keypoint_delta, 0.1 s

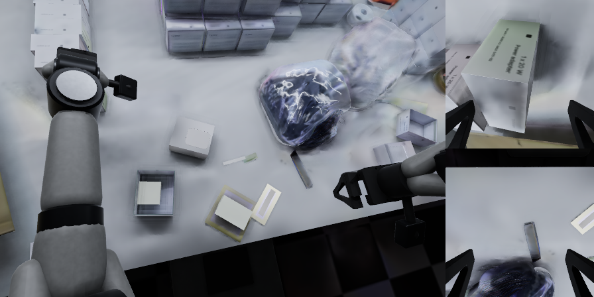R 381 469 78, -1 100 -1, -98 -1 -19, 89. L -222 526 278, -36 92 17, 4 20 -98, 90. Camera 608, 18 93 31, 98 -19 0

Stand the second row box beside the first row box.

R500502499496500499505500501 L501508501500500507501500497
